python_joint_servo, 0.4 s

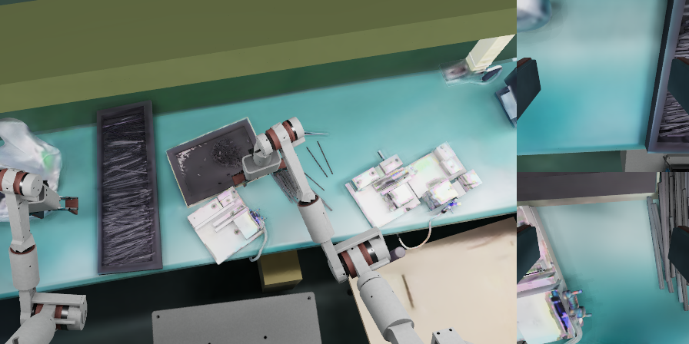R joints 141 -99 -106 -74 8 121 8, 512 -119 74, 7 2 -100, 23 -97 0, 78. L joints -114 -87 102 -113 -11 135 -18, 469 400 99, 1 -1 -100, 1 -100 1, 78. Camera 136 -65 1342, 30 -4 -95, -11 -99 1
right.servo_j([2.461, -1.724, -1.857, -1.292, 0.145, 2.107, 0.147])
right.gripper.move(0.078)
left.servo_j([-1.986, -1.521, 1.779, -1.977, -0.195, 2.357, -0.316])
left.gripper.move(0.078)

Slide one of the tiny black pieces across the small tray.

right.servo_j([2.623, -1.835, -1.909, -0.924, 0.185, 1.970, 0.177])
left.servo_j([-1.990, -1.517, 1.774, -1.973, -0.199, 2.357, -0.312])
